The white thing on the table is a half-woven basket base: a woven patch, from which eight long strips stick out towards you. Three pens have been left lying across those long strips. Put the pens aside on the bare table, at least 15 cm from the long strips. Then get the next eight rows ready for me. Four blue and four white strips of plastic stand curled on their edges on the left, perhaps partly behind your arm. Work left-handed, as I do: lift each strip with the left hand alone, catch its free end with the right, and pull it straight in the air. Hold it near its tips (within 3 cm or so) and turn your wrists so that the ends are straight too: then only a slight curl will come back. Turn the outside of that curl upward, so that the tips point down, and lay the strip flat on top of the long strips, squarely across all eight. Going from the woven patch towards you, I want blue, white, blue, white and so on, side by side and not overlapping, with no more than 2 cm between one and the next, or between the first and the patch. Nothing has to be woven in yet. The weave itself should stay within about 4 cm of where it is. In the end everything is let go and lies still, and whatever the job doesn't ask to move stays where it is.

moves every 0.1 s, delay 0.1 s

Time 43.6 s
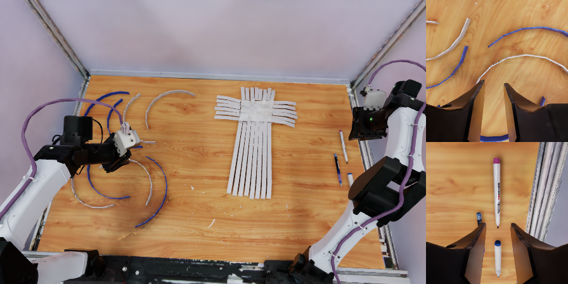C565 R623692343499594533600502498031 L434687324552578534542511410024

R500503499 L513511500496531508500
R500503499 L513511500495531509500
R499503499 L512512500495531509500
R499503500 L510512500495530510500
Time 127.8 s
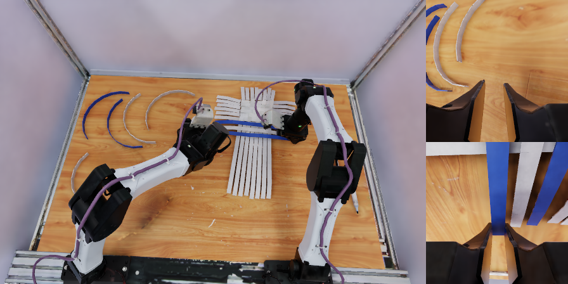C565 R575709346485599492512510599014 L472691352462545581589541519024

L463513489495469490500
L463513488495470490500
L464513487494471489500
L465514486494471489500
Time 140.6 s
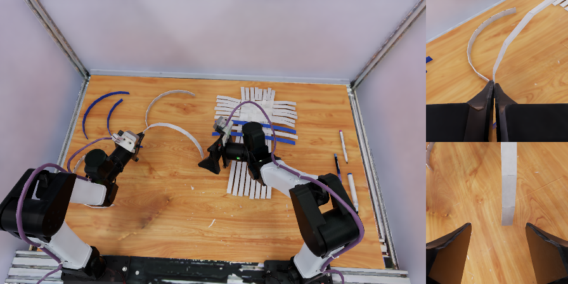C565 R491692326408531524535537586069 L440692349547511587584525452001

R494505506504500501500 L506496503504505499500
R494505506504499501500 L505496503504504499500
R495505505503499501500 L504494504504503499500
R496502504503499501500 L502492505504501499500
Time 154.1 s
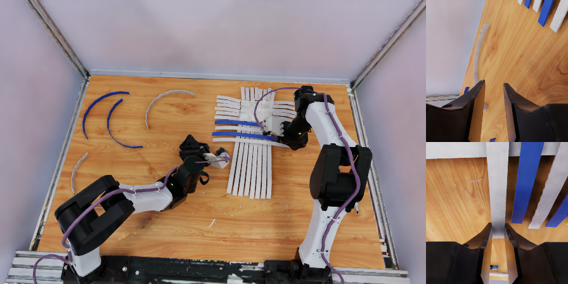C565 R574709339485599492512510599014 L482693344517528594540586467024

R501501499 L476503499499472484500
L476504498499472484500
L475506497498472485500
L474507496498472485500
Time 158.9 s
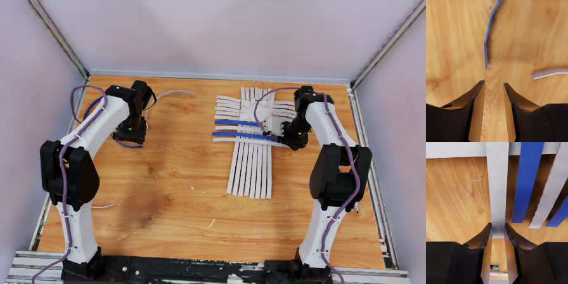C565 R574709339485599492512510599014 L432701345467594498493499600024

L496498494
L498498498
L499497501
L499497502
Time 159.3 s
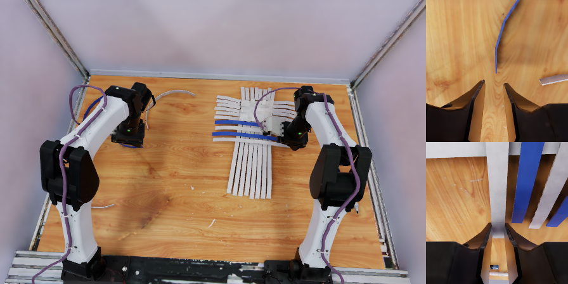C565 R574709339485599492512510599014 L431701342466594495492503600024

L499497502
L499498503
L499500503
L499501502
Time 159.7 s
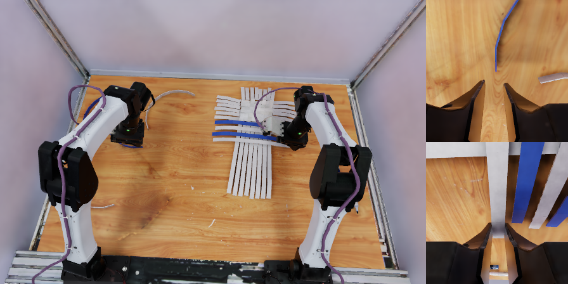C565 R574709339485599492512510599014 L431700342466594496492502600024

L500501502
L500501502
L500501502
L500501502
L500501502
L501501502
L501501502
L501501502
R500500500500500500514 L500502501500501499506
R500500500500500500507 L499504501500501499506
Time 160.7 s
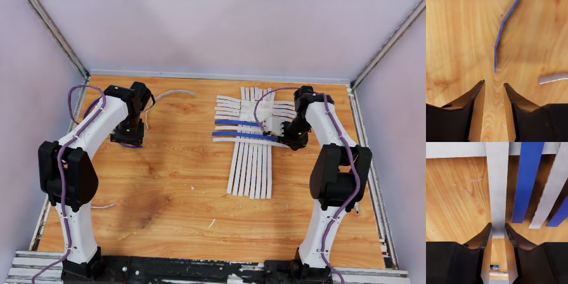C565 R574709339485599492512510599014 L431700343466594496492501600025

R500496500500500500506 L496511500500501499505
R500494500 L494517498
R500491500 L493519497
R500490500 L494516499
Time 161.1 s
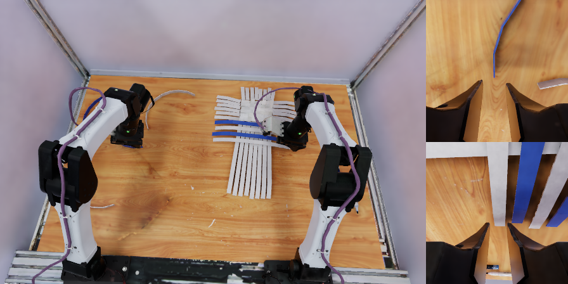C565 R574709339485599492512510599021 L430703343466594496491501600029

R500488501 L495512501
R501487503 L496511500
R501486504 L496510499
R501485505 L497510499
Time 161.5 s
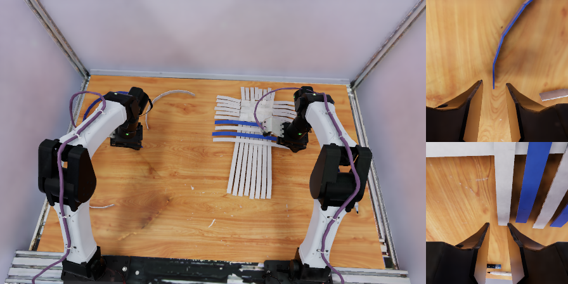C565 R574708338485598490512512599021 L428707343466594496490500600029

R500486504 L496510498
R501486504 L497508498
R501487504 L498506498
R501487505 L499504498
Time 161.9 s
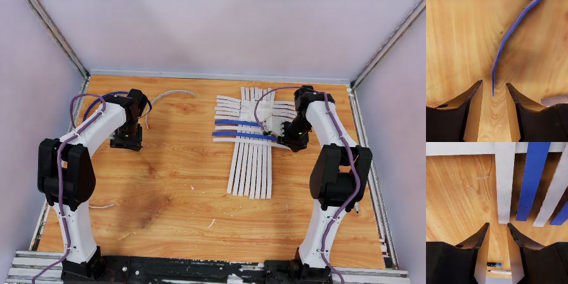C565 R574707338485598489512513598021 L427709343466594497490500600029

R501488506503500500500 L499503498499503500500
R500488506503500500500 L499503497498503500500
R500490505503500500500 L499503496498503500500
R500492502 L499502497
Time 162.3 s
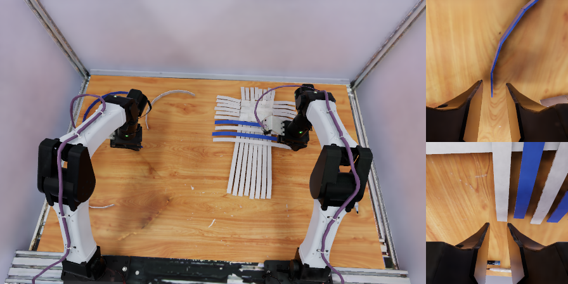C565 R574706339485598490512511599021 L427710343466594497491500600029

R500494501 L499502497
R500494501
R500495501
R500495502
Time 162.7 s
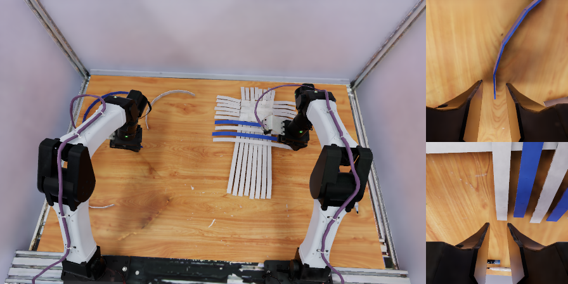C565 R574706339485598490512512599021 L427710342466594497493501600029

R500495502
R500496502
R500497501
hold
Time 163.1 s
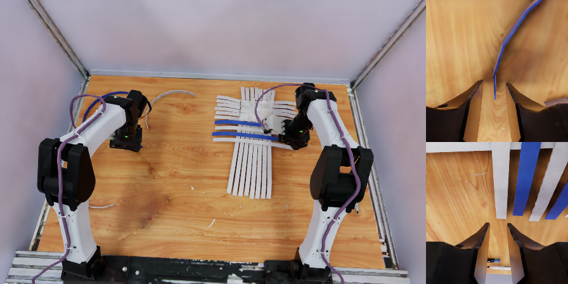C565 R574705339485598491512511599021 L427710342466594496493501600029

hold
hold
hold
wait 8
R499496500500500500540 L500499500500500500470
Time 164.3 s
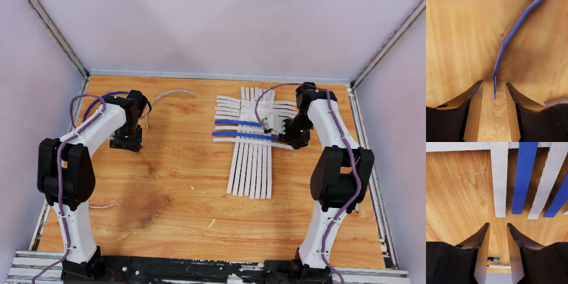C565 R574704339485599492512510599021 L427710342466594496493501600029

R499490499499500500540 L500499500500500500470
R496483498499501502539 L500499500500500500481
R493477498500501503511
R487478496500502506507
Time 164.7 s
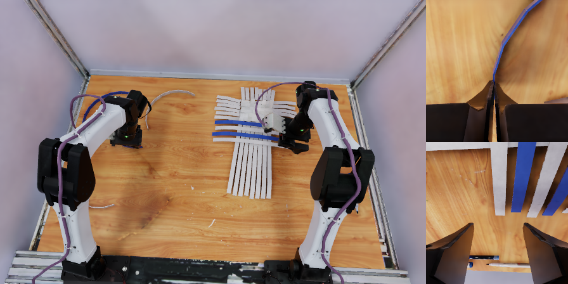C565 R574703340485599492512510599065 L427710342466594497493501600001

R480480493499503509500
R474483492499505511500 L501485500
R469486493499505513500 L501471501
R466488493499505514500 L502457502502502501500
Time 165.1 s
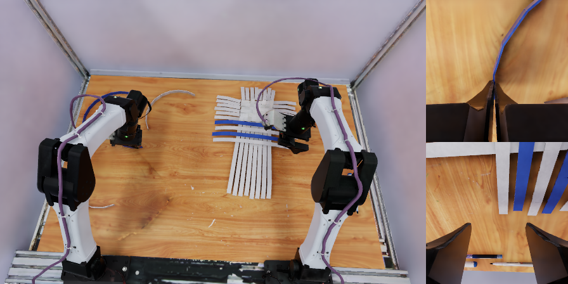C565 R571699339479598493514510598069 L427710342466594496493502600001

R464490491499505514500 L503445504504505502500
R464492489498506515500 L504452503507511506500
R463495488497506515500 L503465501508516509500
R463496490498506515500 L505481500509521512500
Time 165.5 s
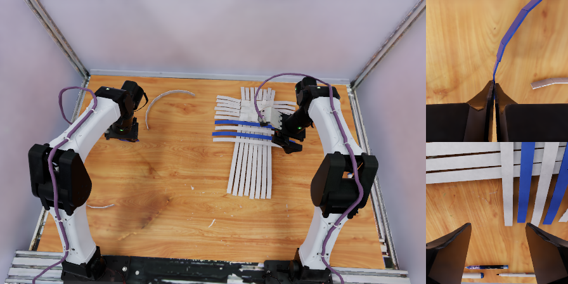C565 R562695337467594495518511598069 L426696344464593504497495600001

R463497491498506515500 L506493501509524513500
R463496491498506515500 L506499506511526514500
R463495492499506516500 L506498512513526513500
R463494493499506516500 L506496516515526513500
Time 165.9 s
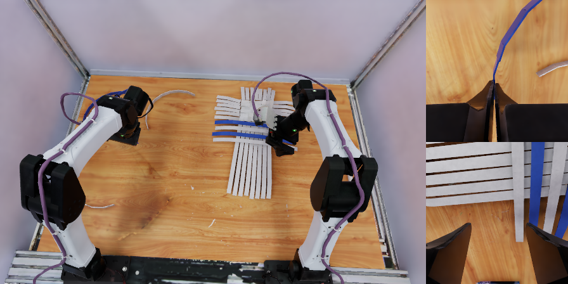C565 R554695335457590496521515597069 L427695341456588518520490597001

R464495493499506516500 L507493519517527513500
R463494494499506516500 L508492520517527514500
R463495494499506516500 L508491521518527514500
R463494494499506516500 L510490522518527513500
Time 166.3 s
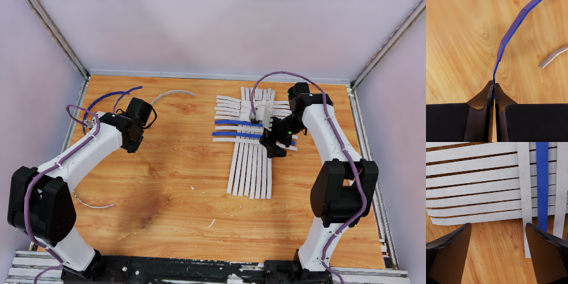C565 R547694333448585498524517595069 L428696341454582535541485590001

R463493494500506517500 L510490522518527513500
R463493495500506517500 L511488523519527513500
R463493495500506517500 L512487523519527513500
R463492497500505517500 L513486524520527513500
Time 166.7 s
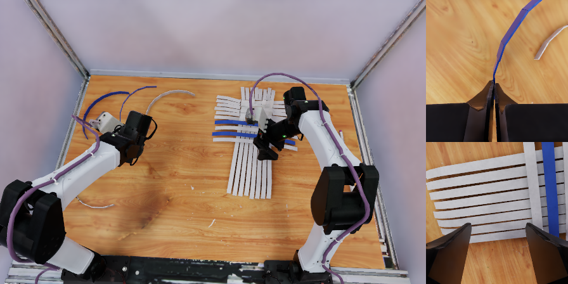C565 R539693331439579501528520594069 L428696341457572554563481575001

R462493497500505517500 L514484524520526512500
R463493496500505517500 L515483524521526512500
R463492496500505517500 L516481524521527512500
R463491497500505517500 L518480523521528511500
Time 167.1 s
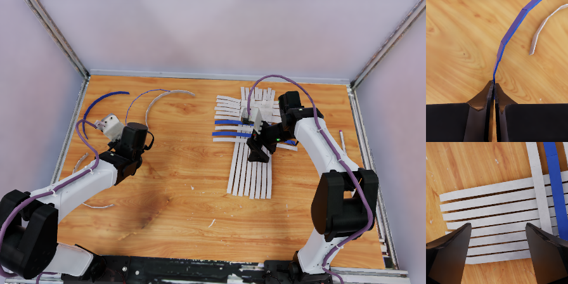C565 R530692329429570505531524592069 L428697343464559573583483554001

R463490498501505517500 L520479523521529510500
R463490498500505517500 L522477523521530509500
R464490497500505517500 L521476523522530509500
R464489499501505517500 L521475522522530509500
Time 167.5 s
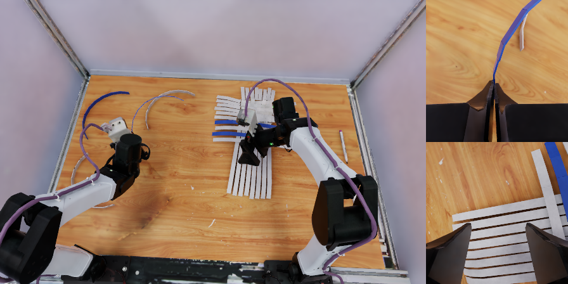C565 R523691328423563509533527591069 L431698344477549584594488533001

R464489498501505518500 L519474521523530509500
R464488499501504518500 L519476520522530510500
R464487499502504518500 L520479518522530510500
R465488501502504517500 L521483516521531511500
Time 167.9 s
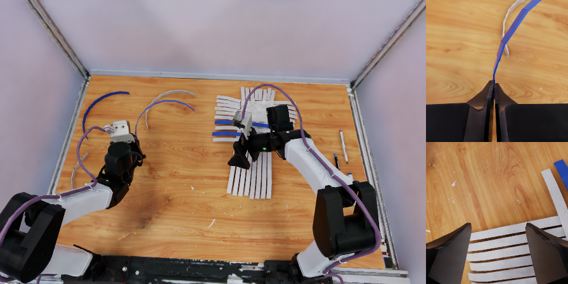C565 R513690326416552514535532588069 L433695346497534594600494506001

R465488500502503516500 L521484514520531511500
R464489503503503514500 L521482513521531511500
R463491504503502513500 L522480511521532511500
R465494505503501511500 L522481509521531511500
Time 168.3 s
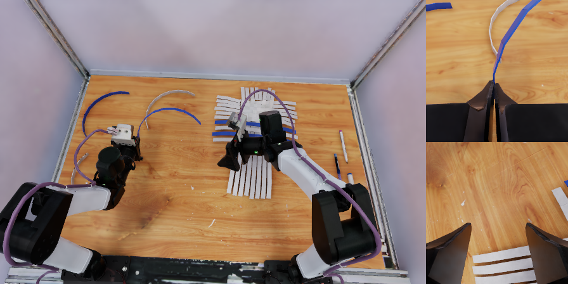C565 R506690325412544518535535587069 L434695348513526596599503486001

R468496506503501509500 L522483507519529510500
R474501507502501506500 L521483505518526509500
R479508506500501504500 L520485503516523507500
R483514506 L518486503514520506500
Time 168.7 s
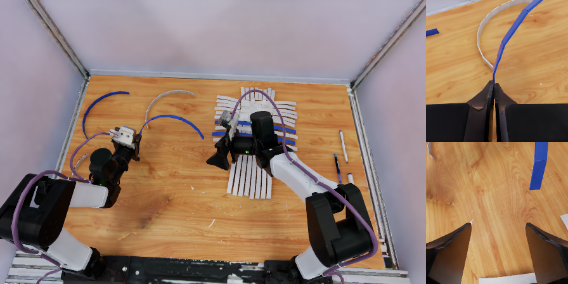C565 R497685326409536519532534588069 L436694350531518593593513466001

R486518506 L516488502513517505500
R487517506 L514489502512515504500
R487514506 L513489503511514504500
R486512506 L512490503511513504500
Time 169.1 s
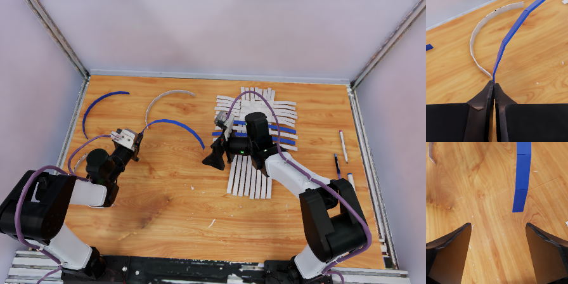C565 R494688327409536519532537587069 L438693349542514590588520456001

R487511507 L512490503510512503500
R489510507 L511490504509510502500
R492508508 L510490504509508501500
R494507508 L509489505508507501500
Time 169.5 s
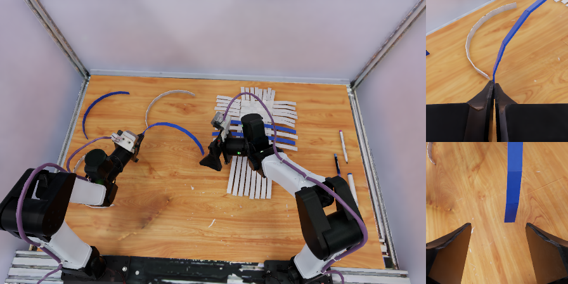C565 R492689326409536519533537587069 L439693349547513588585522452001

R494506508 L508489505508506501500
R494506507 L508490505507505501500
R494506507 L507490505507504500500
R495505506 L505489505506503500500
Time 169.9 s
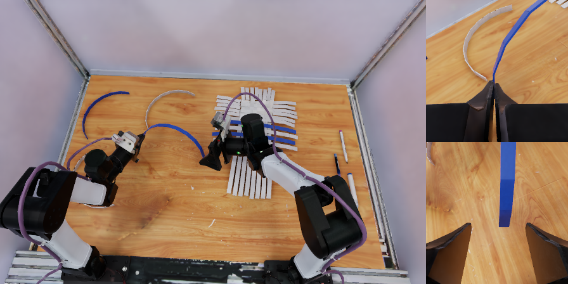C565 R492690327409536519533537587069 L440693349550511586583524449001

R496501505 L503490504505502500500
R497497504 L502492503503501500500
R498496503 L500496501
R499498501
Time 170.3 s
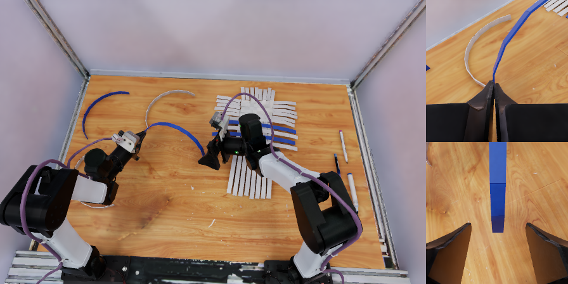C565 R491691328409536520533536587069 L441690350552507585582526448001

hold
R501501499
R501501499
R501501499
R501501499
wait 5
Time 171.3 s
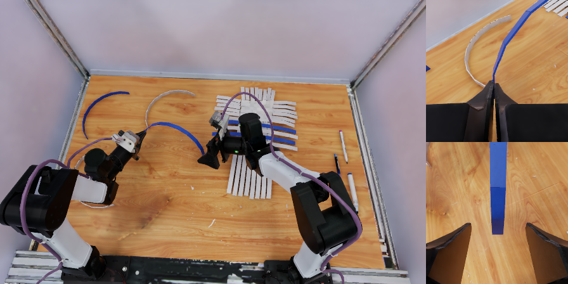C565 R491690329409535520533536587069 L441691350552507585581526448001

hold
hold
hold
hold
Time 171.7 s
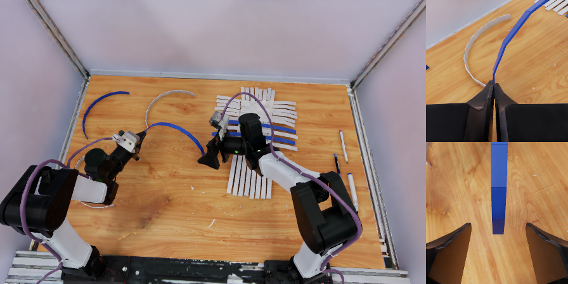C565 R491691329409536520533536587069 L441691350552508585581526448001

R499503499500500500460
R498506498500500500460
R498506498500500500460
R498505498501500500468
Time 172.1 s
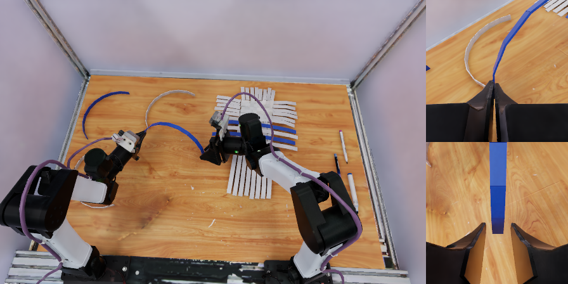C565 R491691329409536520533536587029 L441690350552507585581526448001

R498505498501500500472
R498504498501500500486
R498504498501500500486
R498504498501500500486
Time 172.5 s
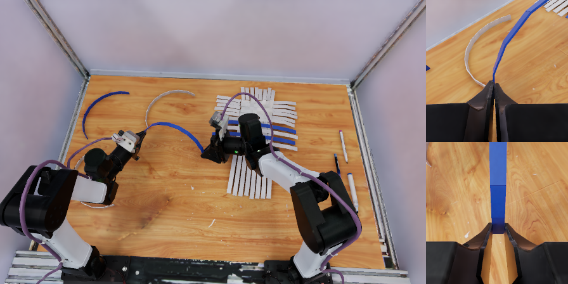C565 R491691329409536520533536587014 L441690350552507585582526448001

R499504498
R499504497
R512505495498497496490 L503501501503500504500
R523505494497495491490 L505501503506501508500
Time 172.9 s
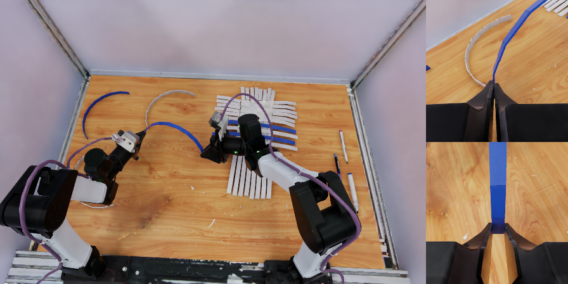C565 R491692329409536521534535587014 L441690350552507585582526448001

R537505493496492485490 L507501504509502514500
R546500495496490482490 L507501505512502518500
R553497497496489480490 L509501506514501521500
R557500493494489477490 L510502507514500523500
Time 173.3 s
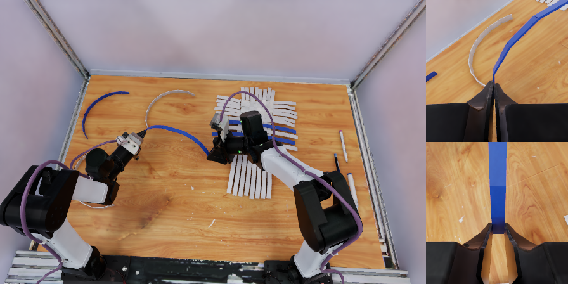C565 R497694328413547514531533589014 L442690350552507585577538449001

R560506488491490474490 L510501507515499524500
R561512485489490472490 L508500508515497525500
R564515483488491470490 L506500509514495525500
R567514483488491468490 L504500509514494526500
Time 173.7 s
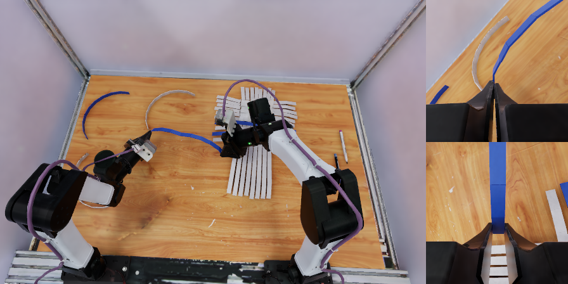C565 R508693329422563504527527592014 L448690349555508583565559452001

R570511483488492467490 L502500510513493526500
R572508484489492466490 L500501510512491527500
R576507484489493465490 L498503510511489528500
R580507483488494464490 L496505510510487528500
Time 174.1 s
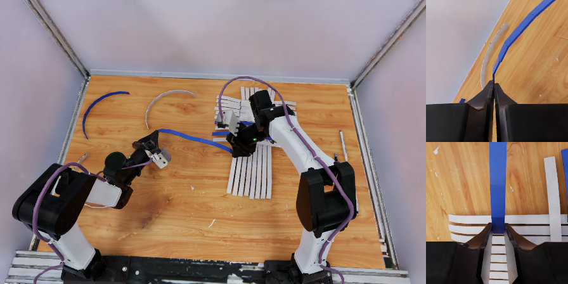C565 R518695329438578495522523595014 L455689348556508582548578460001

R582505483488494462490 L493505510509485529500
R571503483489497468490 L485505512506484522500
R575502482489497467490 L481506513506482523500
R579500482489497465490 L479505513506480524500
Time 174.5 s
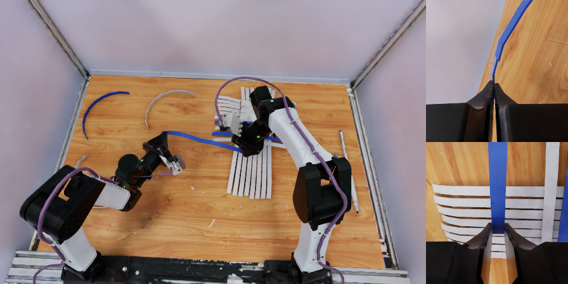C565 R528696329455589491519520596014 L462689347557512582529590467001

R574499482489498468490 L475504514505479520500
R580498481489497465490 L474504514506478522500
R572497480489499470490 L468505514504478517500
R578494481489498465490 L470504514505476521500
